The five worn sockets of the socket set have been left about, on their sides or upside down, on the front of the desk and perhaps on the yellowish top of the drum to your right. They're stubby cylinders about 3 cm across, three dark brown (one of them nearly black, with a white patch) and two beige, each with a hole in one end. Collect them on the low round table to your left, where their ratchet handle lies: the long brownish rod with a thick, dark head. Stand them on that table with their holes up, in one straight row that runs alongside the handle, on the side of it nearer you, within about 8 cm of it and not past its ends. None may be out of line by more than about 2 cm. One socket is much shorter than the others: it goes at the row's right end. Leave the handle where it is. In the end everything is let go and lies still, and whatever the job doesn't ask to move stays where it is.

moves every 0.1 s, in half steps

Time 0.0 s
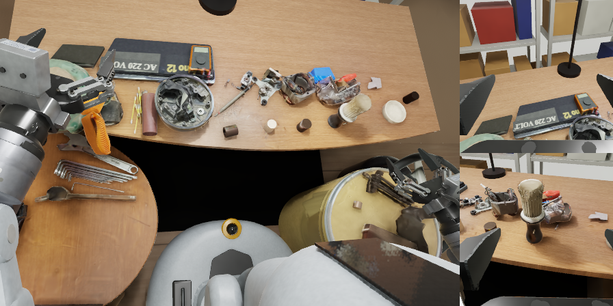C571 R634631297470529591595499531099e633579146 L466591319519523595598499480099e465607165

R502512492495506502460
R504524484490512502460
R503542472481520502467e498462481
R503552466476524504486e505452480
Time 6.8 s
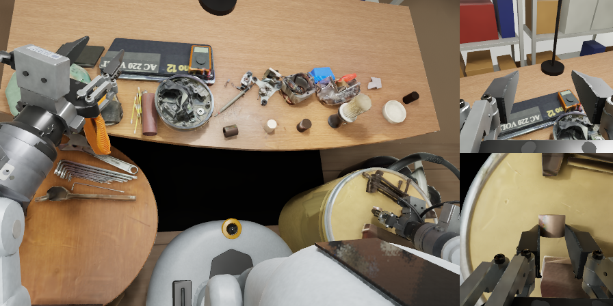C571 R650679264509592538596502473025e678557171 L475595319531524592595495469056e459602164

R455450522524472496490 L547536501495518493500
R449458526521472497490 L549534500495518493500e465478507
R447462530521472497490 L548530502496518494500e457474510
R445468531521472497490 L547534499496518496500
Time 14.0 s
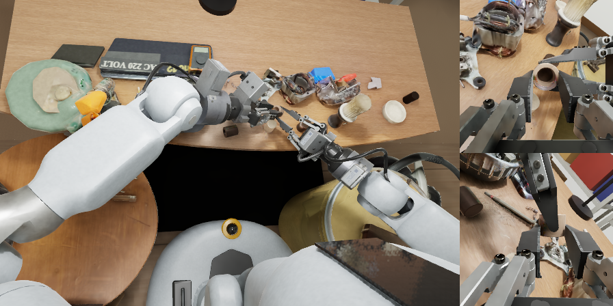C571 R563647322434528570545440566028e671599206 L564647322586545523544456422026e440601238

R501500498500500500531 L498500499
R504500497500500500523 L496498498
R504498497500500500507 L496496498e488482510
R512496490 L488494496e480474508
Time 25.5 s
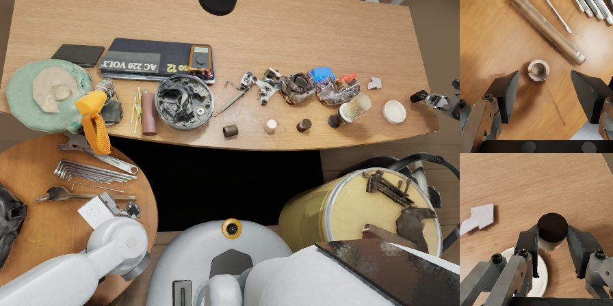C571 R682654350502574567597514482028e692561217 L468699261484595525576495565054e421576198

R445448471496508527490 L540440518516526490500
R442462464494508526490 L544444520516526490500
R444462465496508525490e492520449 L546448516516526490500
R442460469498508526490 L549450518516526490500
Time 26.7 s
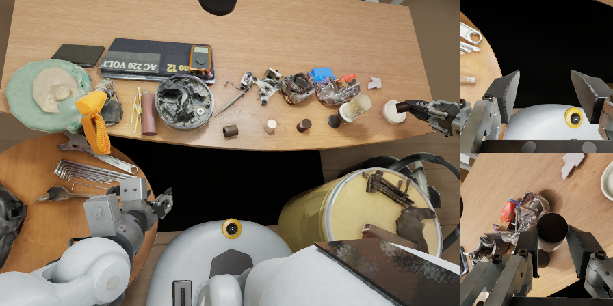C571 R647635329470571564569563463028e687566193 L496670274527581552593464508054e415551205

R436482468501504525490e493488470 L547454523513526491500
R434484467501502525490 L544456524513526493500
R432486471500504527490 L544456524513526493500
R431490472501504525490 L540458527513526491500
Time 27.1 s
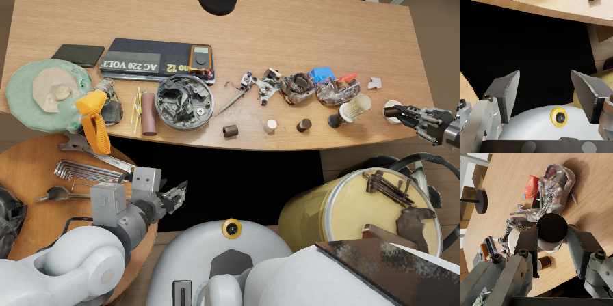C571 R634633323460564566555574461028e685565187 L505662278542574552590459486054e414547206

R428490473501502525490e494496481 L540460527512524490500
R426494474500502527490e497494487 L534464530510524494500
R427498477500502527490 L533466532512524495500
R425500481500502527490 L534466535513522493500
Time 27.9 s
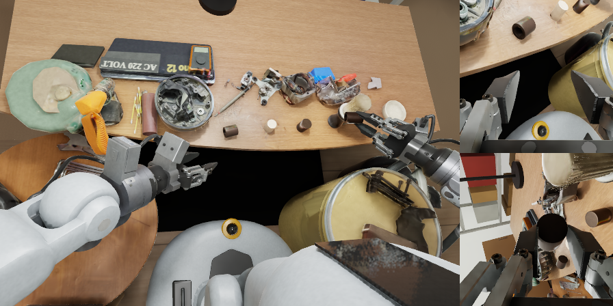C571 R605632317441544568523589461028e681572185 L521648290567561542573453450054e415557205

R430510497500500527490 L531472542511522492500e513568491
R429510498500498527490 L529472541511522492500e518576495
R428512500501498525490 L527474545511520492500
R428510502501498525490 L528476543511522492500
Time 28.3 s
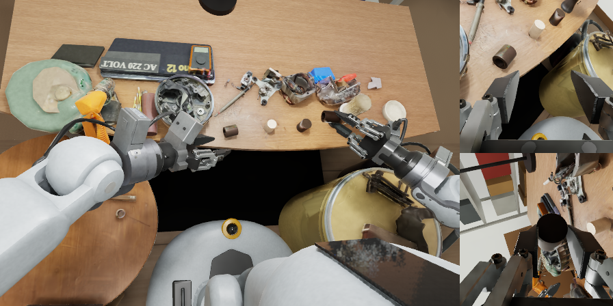C571 R592634317434534567508592462028e679580188 L528643296576554534562453437054e418570205

R428512502500498527490 L529476546511522492500
R430512506500496527490 L530480544509522491500
R430514506501496525490 L530480544509522491500
R430512506501496525490 L530482544508522493500
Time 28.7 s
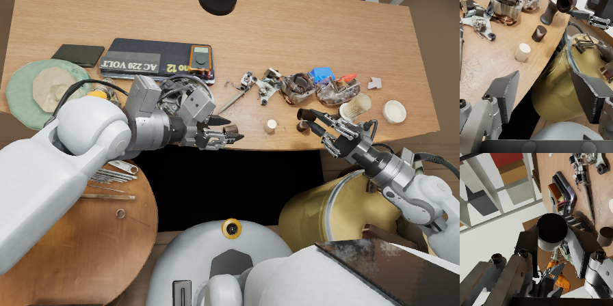C571 R576636317427519565490592462028e670594191 L536638305586546522544454423054e424585215

R429512503500496527490 L531484542508522493500
R431512504501496525490 L532486543509522491500e525532571
R429512503499494524490e465544530 L535490542507522490500e528526574
R442506500498494521490e480530532 L539498535506520492500
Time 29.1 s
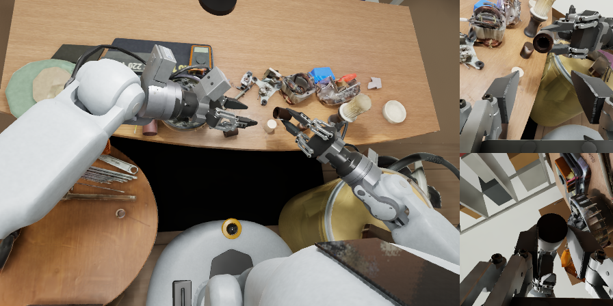C571 R562638318422505563475589462028e662604195 L545634313592539509527456414054e430592229

R454502497499496515490 L540504527506518492500
R474500498500498509490 L524506514504510496500
R489498499 L518510509
Re520490519 L523512503
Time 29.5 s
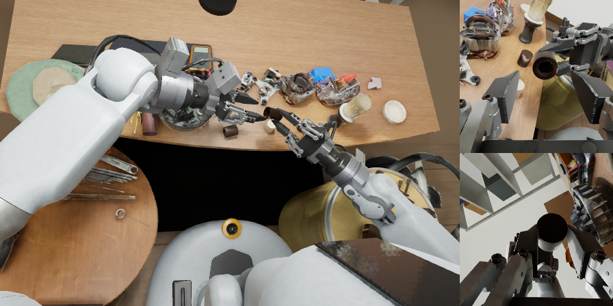C571 R557638317421501562471587461028e660607197 L551636316593536505521458412054e435596236

Re525486521 L528510498
L520508501e505498513
L511506501e498492513
L509504500
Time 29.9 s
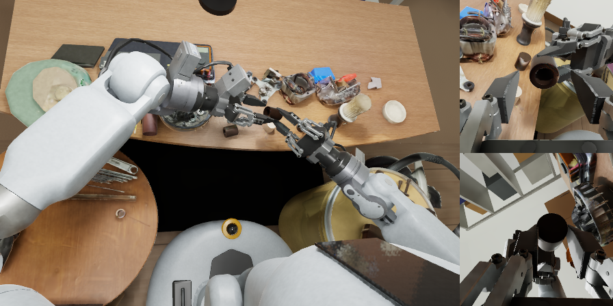C571 R557638317421501561471587461028e662605199 L555637315593536504520458412054e436597238

Re521488517 L509506500
Re523486521 L513506500
L515506501
L511506501
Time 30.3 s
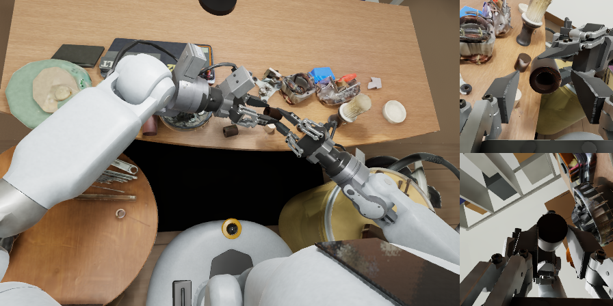C571 R557638317421501561471588461028e664604201 L557638316593536504520458412054e437598238

L504504500
hold
Le496492504
Le496492504
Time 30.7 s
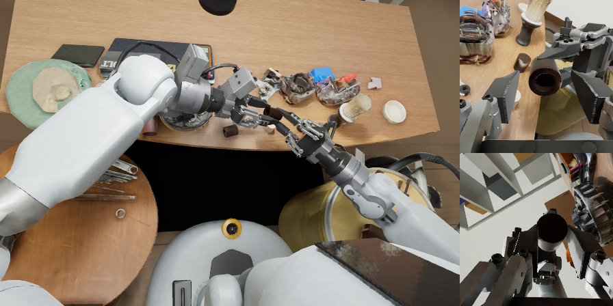C571 R557638317421501561471587461028e665604202 L558638315593536504520458412054e438598239

hold
hold
hold
L497498501500500500462
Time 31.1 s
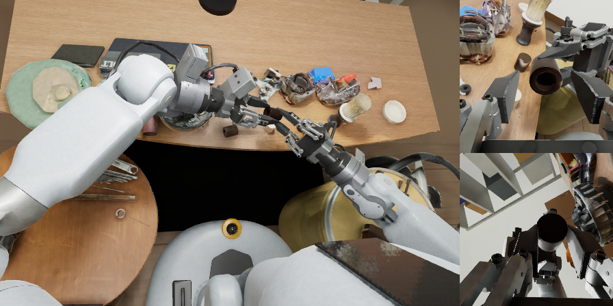C571 R557638317421501561471587461028e665604202 L558638316593536504520458412049e437598239

L496496503500500500462
L497498501500500500473
L498500499500500500489
L498500499500500500489
L500500500500500500489
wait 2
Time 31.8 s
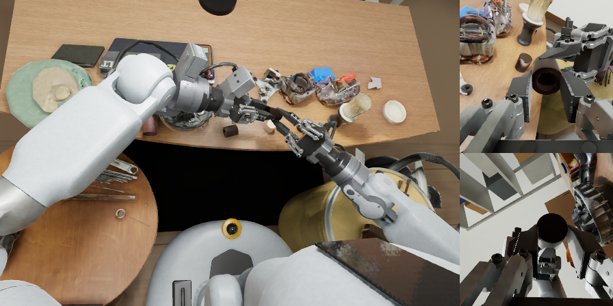C571 R557638317421501561471587461028e665604202 L557638316593536505521458412028e437597239

R501500498500500500528 L498498499
R501500498500500500528
R504500497500500500521 L498498499
R504500496500500500506 L498496499
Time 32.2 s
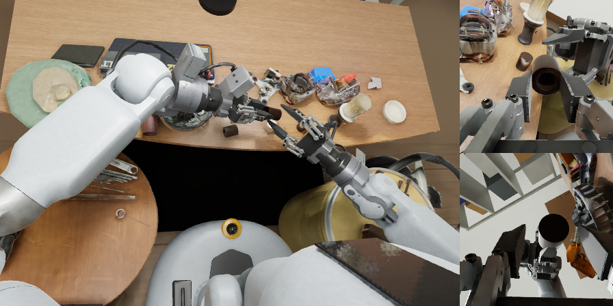C571 R558638317421501562471588461054e666603202 L557638316593536505521458412028e436597239

R508500493e519484507 L487492498
R511500487e523480507 L479488498
R518502482501498494500 L460488491499492502490
R524500478502498487500 L446488482497484505490e454458448
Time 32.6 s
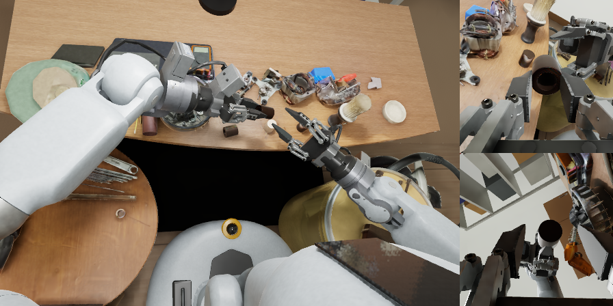C571 R561639315421503561473588462054e670599202 L550637315592538509525458413028e432593234

R522500482505498480500 L443496467496476509490e447448431
R515500487506496474500 L451498460496474509490
R512498488506496474500 L457506447494476508490
R513496491506496474500 L459506448494474508490
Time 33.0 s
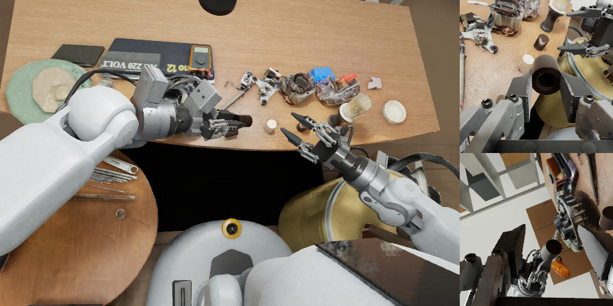C571 R566640313422515560491593465054e676592202 L537639309586545526546457422028e423581220

R512502490506496474500 L461510447492474507490
R513500493507496472500 L464512446493476505490
R513502493507496472500 L461516447490474506490
R513500495506496474500 L460518449490474506490
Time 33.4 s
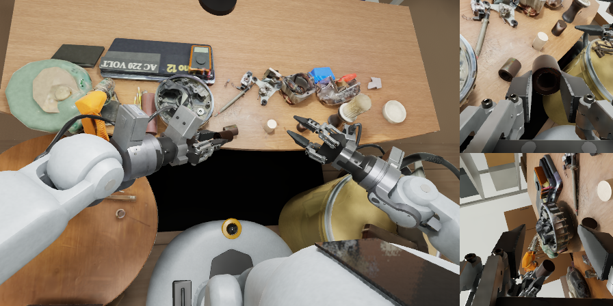C571 R569641312424527560509595469054e680586203 L528642301577551538561455435028e417567210

R513502495504496473500 L464518451490476506490
R513502495507496472500 L462524450487474505490
R511502496507494472500 L462526450487474505490
R511504496504494473500 L460530451487474505490
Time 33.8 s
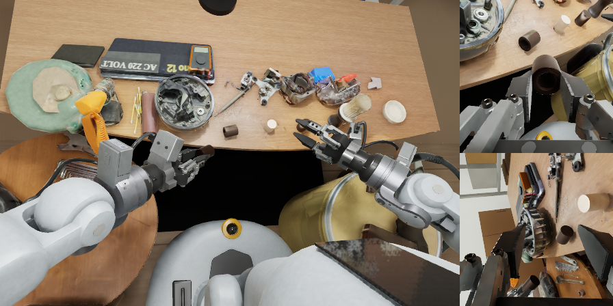C571 R573643311431541559532591473054e684580206 L517648291564558550576454455028e414551207

R513502500506496474500 L461530454485476504490
R513502502506496474500 L460532455485476504490
R511504501506496474500 L460532460485474504490
R509504500506496474500e501500507 L458536459483474503490
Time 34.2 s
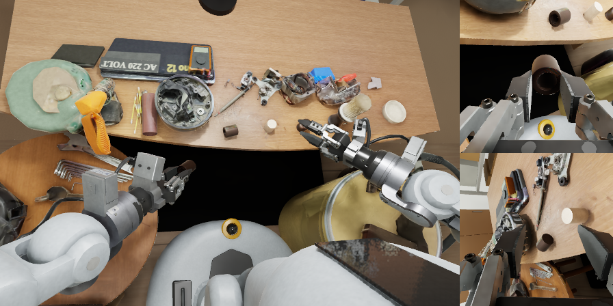C571 R576645312439552559550584478054e686577209 L508654283552566555585453476028e414543207

R510506498504494473500 L457534461483476503490
R510504503506494474500 L455536464482476505490
R510504503507496472500 L456536467482476505490
R509508500504496473500 L456536467483476503490
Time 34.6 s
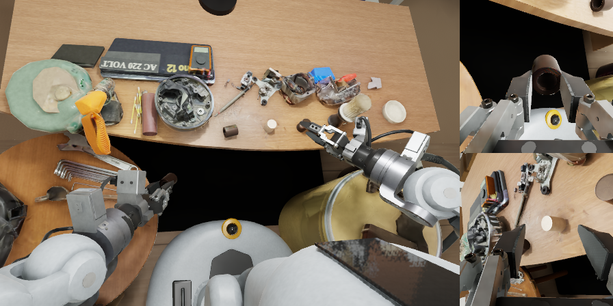C571 R580647313449562560568572483054e686578211 L498662276540574554588453498028e414540208

R506504501505494476500 L453538468480476504490
R507506504506494474500 L450540471478478505490
R506508501504494473500e485528508 L448540474479478505490
R504506500504494475500 L445540475479478505490
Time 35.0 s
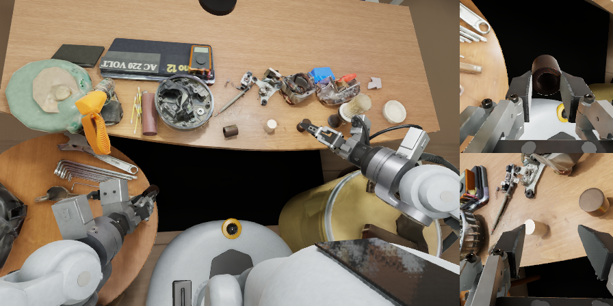C571 R583649313460569560581557488054e684582214 L487670270529583548588457521028e414539208

R507506504505496476500 L447540476478478505490
R507508504506496474500 L447540480478478505490
R506510501504494473500 L447538485478480505490
R504508502504494475500 L446538487477480506490
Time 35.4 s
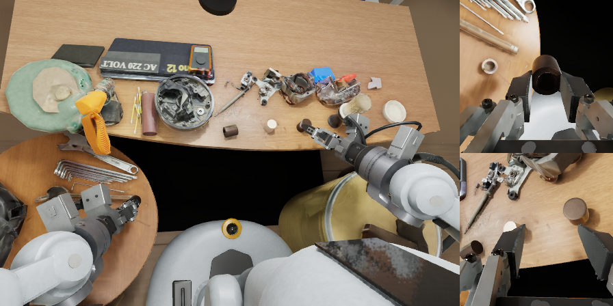C571 R586651314473574562592539493054e681588217 L476679265519591536584466542028e414540208

R505508503506494474500 L444538488476480508490
R505510503506494474500 L445538489474480507490
R504512502504494475500 L444540492474482507490
R505512503504494475500 L448538497476484508490
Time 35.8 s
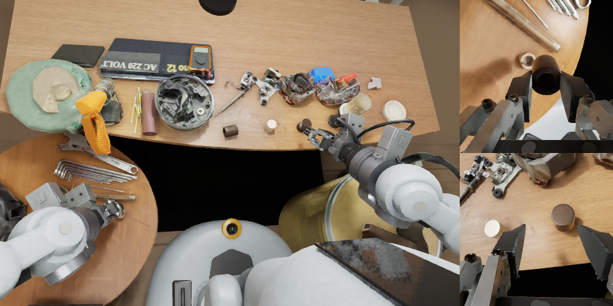C571 R588653315485575564598521498054e677593220 L465687261510598519579481559028e414546207

R504508502503496486500 L464524500486490506490
R502508501502496487500 L473520500489492504490
R505508503503496486500e481522502 L474522494485490504490
R501510503502498487500e481522502 L474522498487492505490
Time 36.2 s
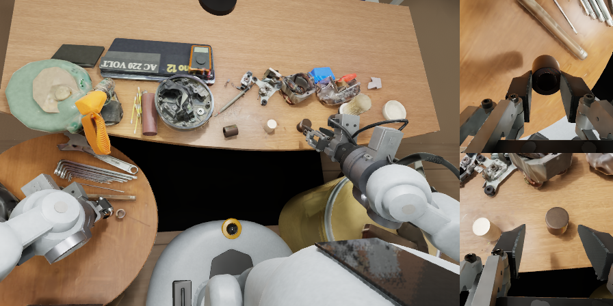C571 R589654316491575566599511501054e674597221 L460691260506599509575490566028e414552206

R504510500501500489500 L479518503489494504490e505538489
R500506500501498494500 L487512500492496503490e505530489
R500504500501498494500 L488512496494496504490
R502504501501498494500 L491512496492496503490
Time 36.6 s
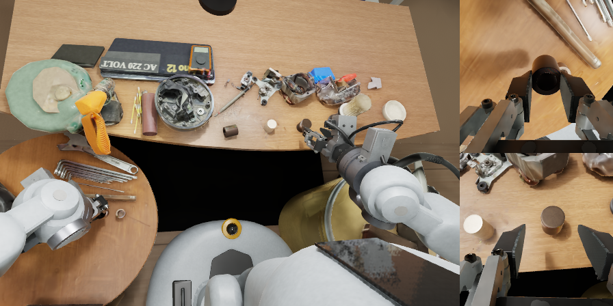C571 R590655316495575566600505502054e673599222 L457694259503600502573496568028e415557205

R500504500501498494500 L492512498493496501490
R502504501501500494500 L490512502495496502490
R499504502501500494500 L491512500494496504490
R501504503 L496510500
